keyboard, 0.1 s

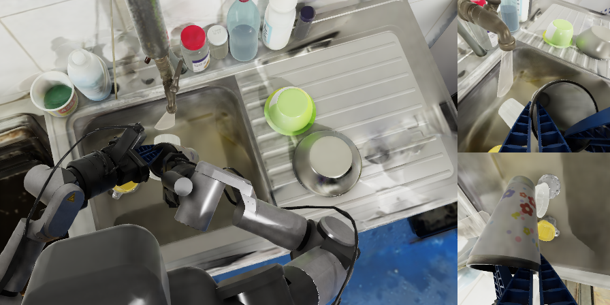R -156 1165 283, -37 86 35, -2 37 -93, 6. L -171 1155 343, 64 57 51, 69 -13 -72, 7. Camera 1433, 0 96 28, 100 0 0

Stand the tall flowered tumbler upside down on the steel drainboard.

R> z22 L> a1 w1 x7
